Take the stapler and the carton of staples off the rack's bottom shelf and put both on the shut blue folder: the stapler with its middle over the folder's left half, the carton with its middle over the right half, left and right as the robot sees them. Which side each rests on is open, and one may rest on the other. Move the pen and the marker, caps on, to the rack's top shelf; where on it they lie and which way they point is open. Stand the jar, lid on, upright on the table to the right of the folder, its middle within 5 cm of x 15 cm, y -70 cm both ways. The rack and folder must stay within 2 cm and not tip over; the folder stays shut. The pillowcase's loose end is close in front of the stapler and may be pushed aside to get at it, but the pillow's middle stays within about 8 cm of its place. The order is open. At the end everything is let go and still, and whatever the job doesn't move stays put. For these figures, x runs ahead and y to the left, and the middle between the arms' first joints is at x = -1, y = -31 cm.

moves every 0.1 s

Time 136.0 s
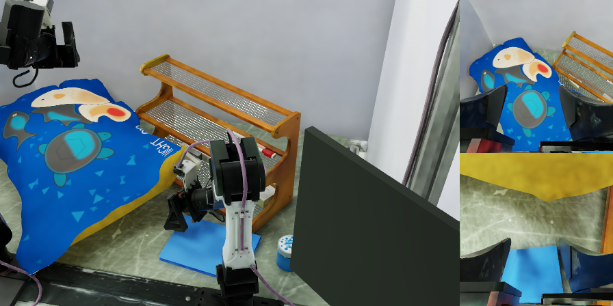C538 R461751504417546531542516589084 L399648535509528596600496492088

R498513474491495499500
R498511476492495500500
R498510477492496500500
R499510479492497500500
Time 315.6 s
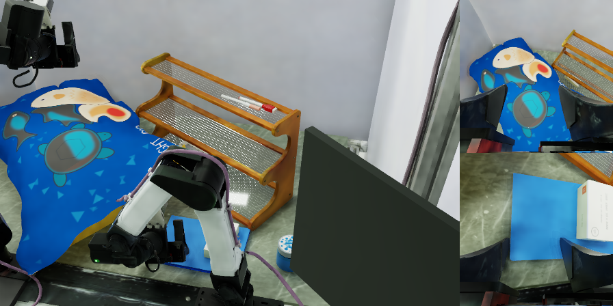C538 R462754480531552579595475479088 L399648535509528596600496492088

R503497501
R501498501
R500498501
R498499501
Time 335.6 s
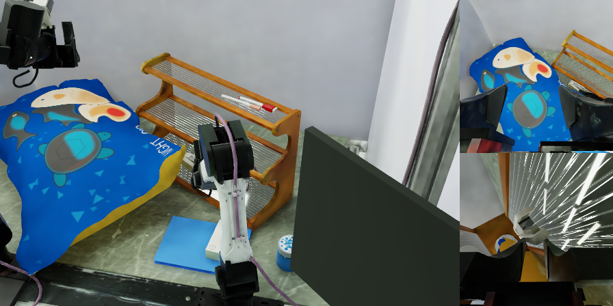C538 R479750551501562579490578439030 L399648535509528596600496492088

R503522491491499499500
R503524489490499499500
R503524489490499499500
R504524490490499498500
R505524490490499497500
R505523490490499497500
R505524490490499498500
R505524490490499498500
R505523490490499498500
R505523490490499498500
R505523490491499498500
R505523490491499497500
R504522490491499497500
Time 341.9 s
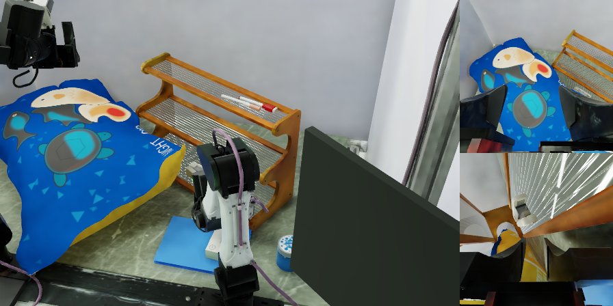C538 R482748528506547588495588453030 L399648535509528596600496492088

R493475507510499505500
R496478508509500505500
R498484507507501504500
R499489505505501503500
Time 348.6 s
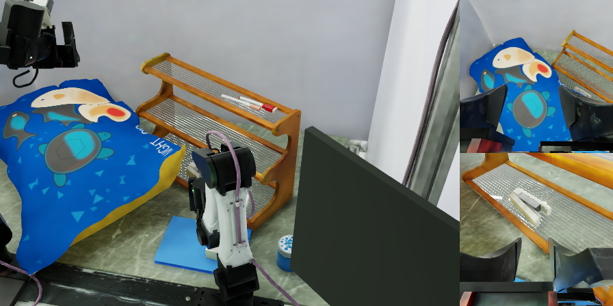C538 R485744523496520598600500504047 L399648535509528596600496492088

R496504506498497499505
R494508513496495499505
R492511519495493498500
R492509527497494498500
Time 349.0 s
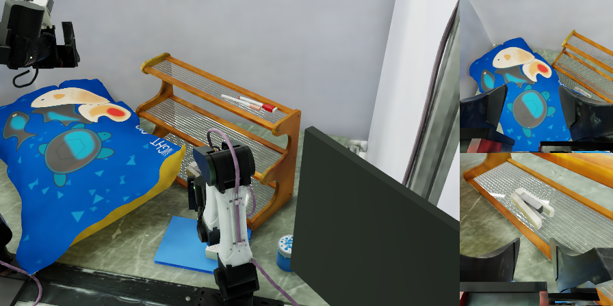C538 R484745526493521597600500507052 L399648535509528596600496492088

R493507528499494498500
R494502528503496499500
R495496526507498499500
R496491521509499500500
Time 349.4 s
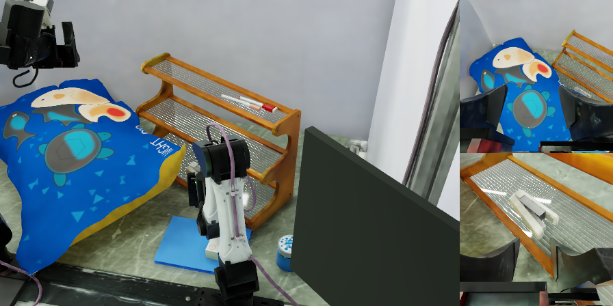C538 R483749533490522597599500510052 L399648535509528596600496492088

R496491519508499500500
R497491518507499500500
R498493518505500500500
R498495516504500499500
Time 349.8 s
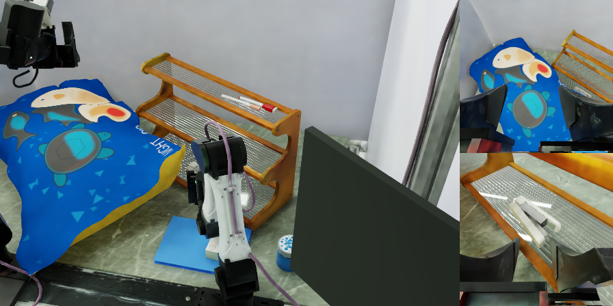C538 R482749536490518598599500511052 L399648535509528596600496492088

R498497515
R499498514
R500499513501501500500
R502500511
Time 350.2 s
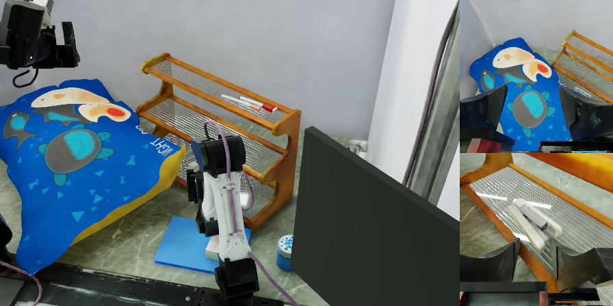C538 R482749539490518598599500510052 L399648535509528596600496492088

R501498509
R501500507
R500499506
R499499506
R499499506
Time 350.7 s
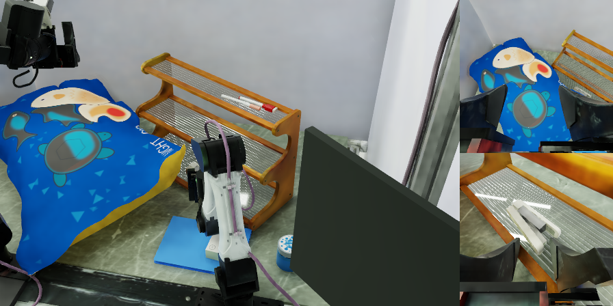C538 R482749539490517598600500510052 L399648535509528596600496492088

R499499506
R500499505
R500500502
hold
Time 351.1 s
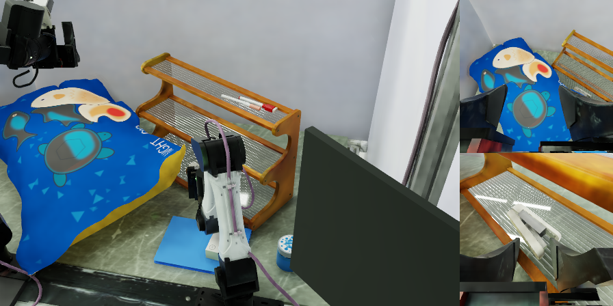C538 R482748541490516598600500510052 L399648535509528596600496492088

R500502500
R500502500
hold
R500501499499500500460
R500501499499500500460
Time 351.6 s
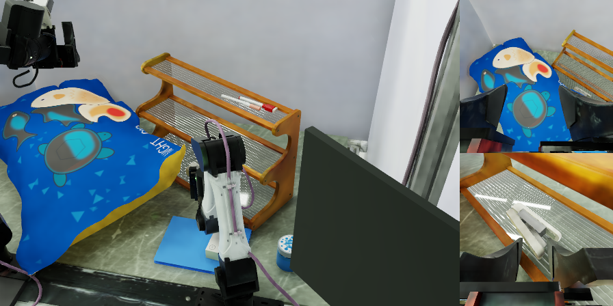C538 R482749541490517598599500510034 L399648535509528596600496492088

R500500499500500500460
R501500500500501500475
R501500500500501500475
R500500500500501500475
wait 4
R501497500
R502495500502501500490
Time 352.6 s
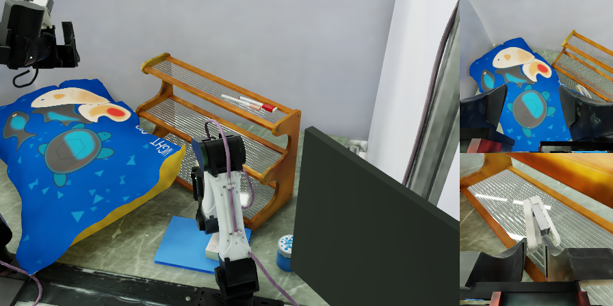C538 R482749541490517598599500510026 L399648535509528596600496492088

R502489499504501500490
R501483499505501500490
R502480495505503500490
R504477491505505500490
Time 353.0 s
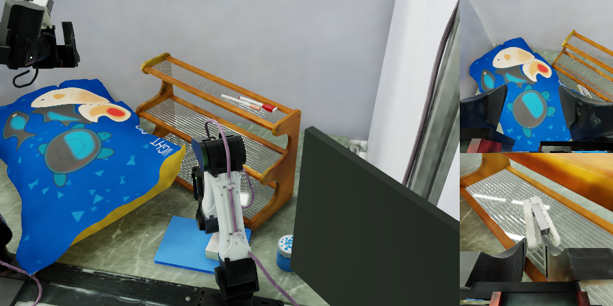C538 R483749541492518598600499508026 L399648535509528596600496492088

R504477486503507499490
R503479484502507500490
R503481485502507500490
R504486489502506500490
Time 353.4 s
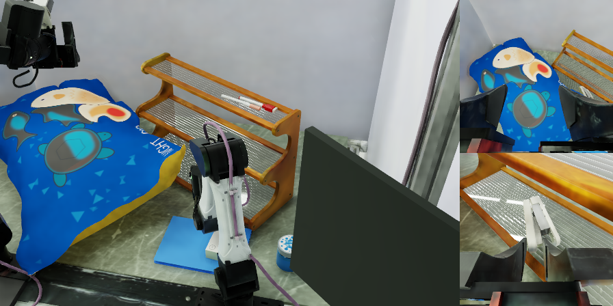C538 R483746537498519598600497502026 L399648535509528596600496492088

R500485490503503501490
R495480491505501503490
R494478493506500503490
R494478496507499504490
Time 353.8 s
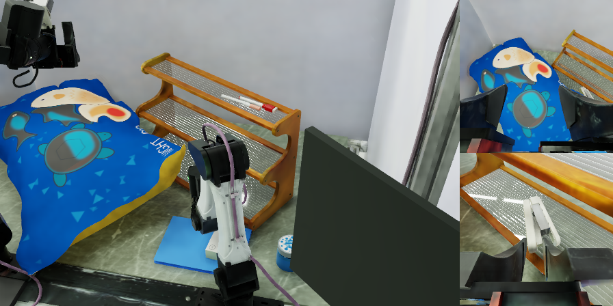C538 R483744535500519598600496501026 L399648535509528596600496492088

R497483498506500504490
R499487498505500503490
R499487498505500503490
R498487498505500503490
R498486498505500503490
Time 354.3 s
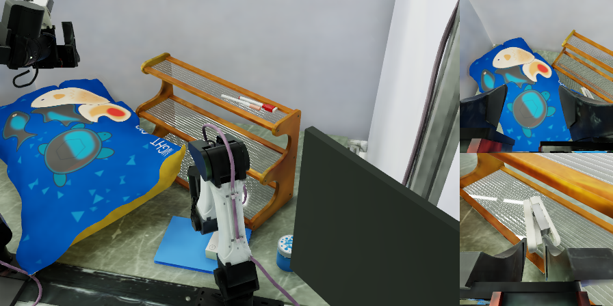C538 R483744535501519598600496500026 L399648535509528596600496492088

R498486500505500503490
R498488501505499503490
R499492502503500502490
R499498501
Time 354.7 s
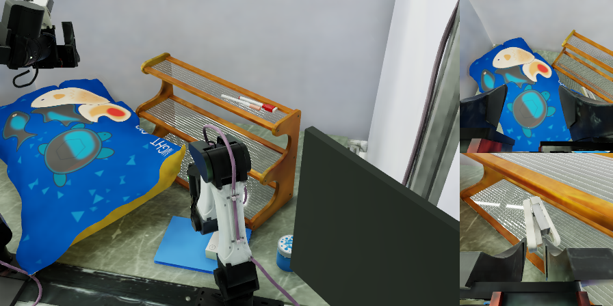C538 R482740535500514599600499500026 L399648535509528596600496492088

hold
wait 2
R501503495498502499490
R502504490496504499490
R501505478494507499490
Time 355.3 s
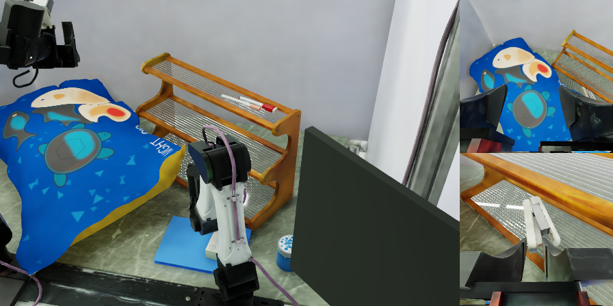C538 R482740534501514599600499499026 L399648535509528596600496492088

R501506468492509499490
R501509459490511498490
R502512455488512497490
R504516452486513496490
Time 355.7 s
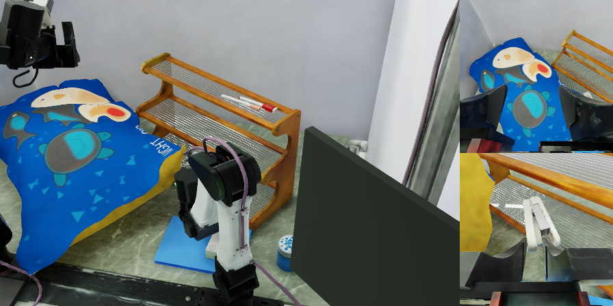C538 R478736523505517598600502494026 L399648535509528596600496492088

R506520450485513495490
R511523461486512493490
R513527459485511492490
R514529456485511491490
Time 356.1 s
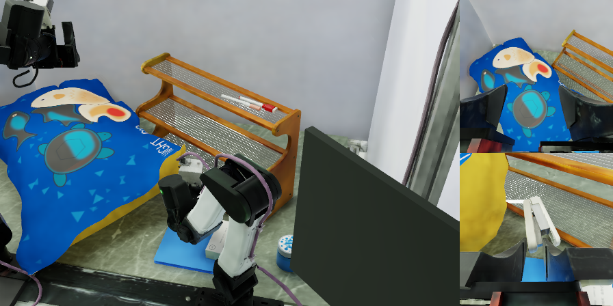C538 R475736512510523597599503489026 L399648535509528596600496492088

R515526461487510491490
R510519460491509492490
R512516461494510492490
R510512459499509492490
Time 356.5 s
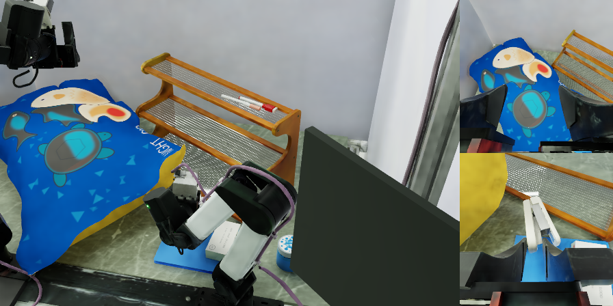C538 R472739500511529595599503487026 L399648535509528596600496492088

R506505460504507493490
R510501464508508493490
R514500466510508491490
R513501472509508492490
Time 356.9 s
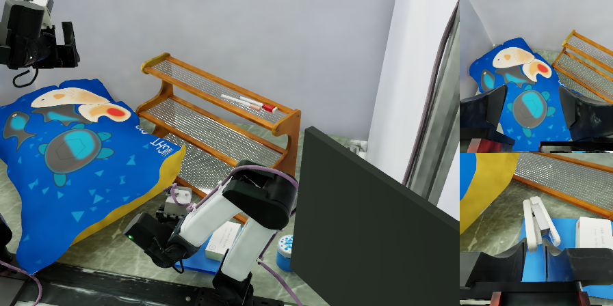C538 R467741488508526596599507489026 L399648535509528596600496492088

R514503478508507491490
R515507488507506491490
R515507496507504490490
R513503501507503490490
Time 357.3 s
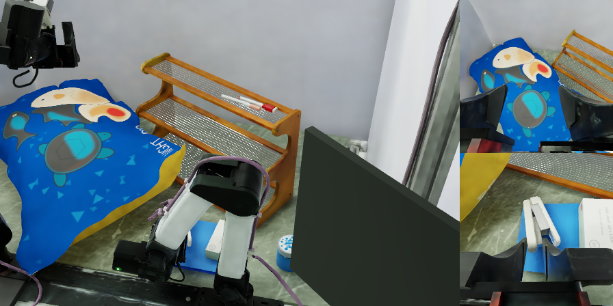C538 R465746483511526596598510486026 L399648535509528596600496492088

R510501503508501490490
R509501504508501490490
R507500504508500490490
R510500504507500489490
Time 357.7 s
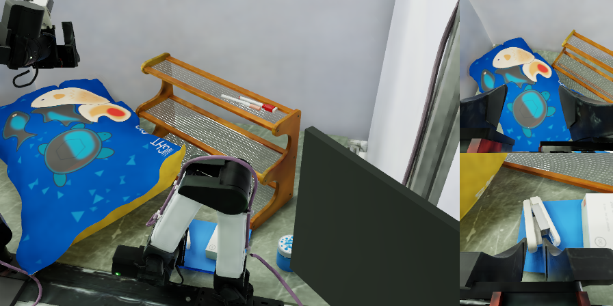C538 R464748483511525596598512485026 L399648535509528596600496492088

R513502503506500488490
R515502502505500487490
R520504501504500483490
R523505500502500480490
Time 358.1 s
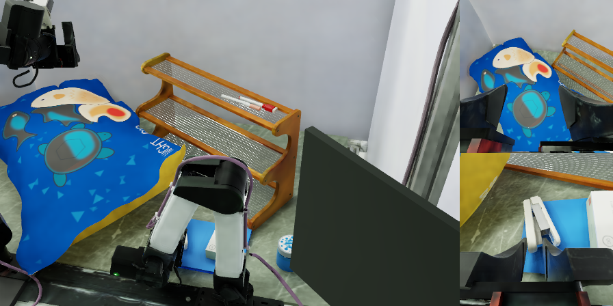C538 R463749484511523597598516485026 L399648535509528596600496492088

R523505500501500480490
R523504499501500480490
R523504499501500480490
R523504499501500481490
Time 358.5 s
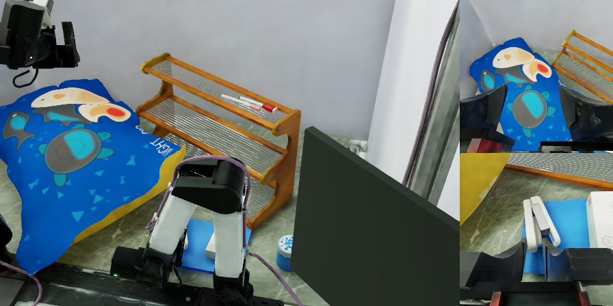C538 R463749484511523597598515486026 L399648535509528596600496492088

R522503499501500482490
R522503499501500482490
R521503499501500483490
R519502499500500485490
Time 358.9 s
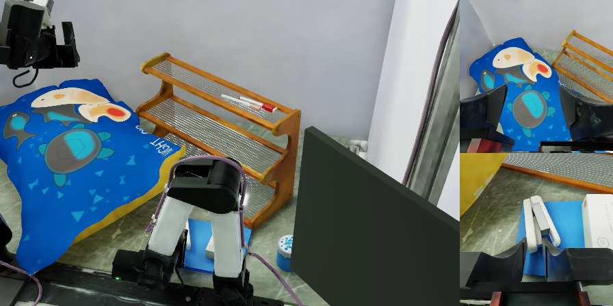C538 R465750484512521597599508486026 L399648535509528596600496492088

R515500499500500488490
R510499499500500491490
R506498500500500494490
R502498500
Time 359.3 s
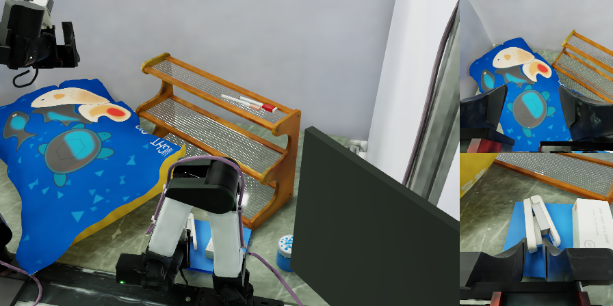C538 R469750483514520597599499486026 L399648535509528596600496492088

R499498501
R498498501
R497498501
R497498501
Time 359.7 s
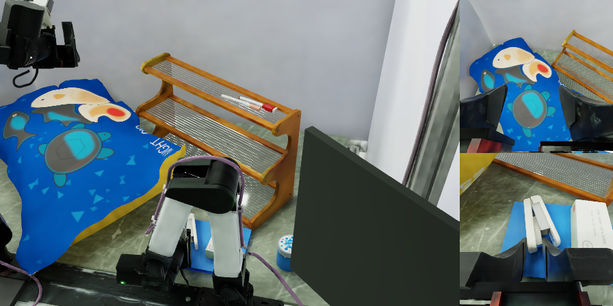C538 R469750483515520597599497486026 L399648535509528596600496492088

R497499501
R497499501
R497499501
R497499501
R498499501
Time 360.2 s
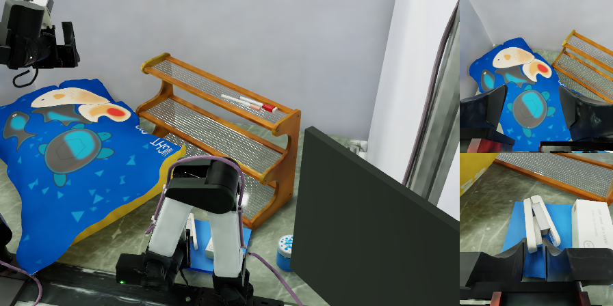C538 R469750483514520597599498486026 L399648535509528596600496492088

R498499500
hold
hold
hold
R500499500500500501514
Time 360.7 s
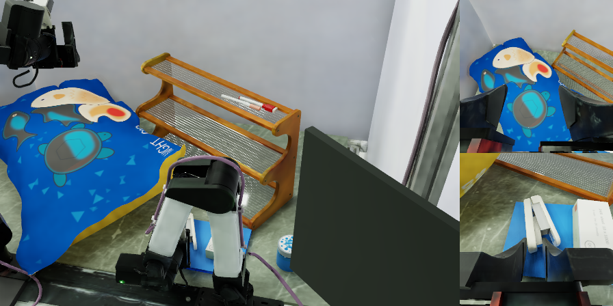C538 R468750483514520597599498486026 L399648535509528596600496492088

R499499500
R499500500500500500514
R499503500
R499504499498499499500
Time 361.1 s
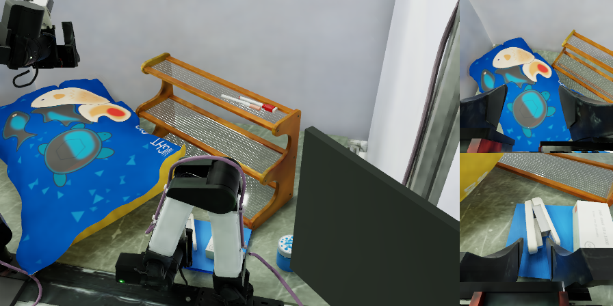C538 R468750484514519597599499486039 L399648535509528596600496492088

R499505499
R500502499498499498500
R503499498498500497500
R507490498497500495500
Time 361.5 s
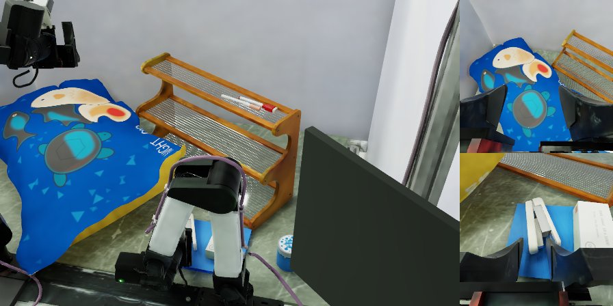C538 R468749484514519597599498486039 L399648535509528596600496492088

R510481497496501493500
R508470498495502496500
R506464498495503498500
R507468500495505504500
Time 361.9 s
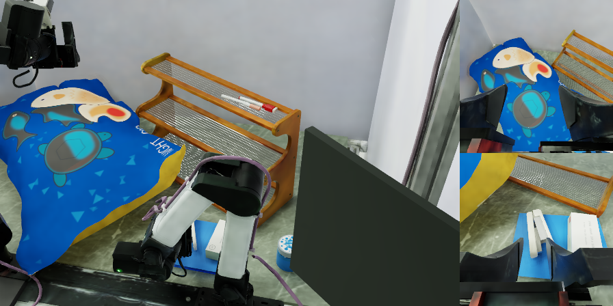C538 R468738484514519597599500486039 L399648535509528596600496492088

R507475503496507510500
R509485508497508515500
R507491511498509520500
R506494513499509524500
